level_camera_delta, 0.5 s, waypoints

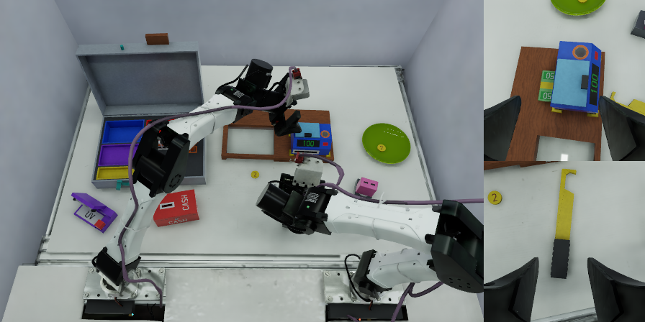R 146 853 363, 16 67 73, 98 -1 -21, 54. L 158 819 610, 90 42 11, 8 8 -99, 88. Camera 976, 0 87 49, 100 0 0

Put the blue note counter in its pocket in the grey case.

R506440510484487501501 L510539485490513510499
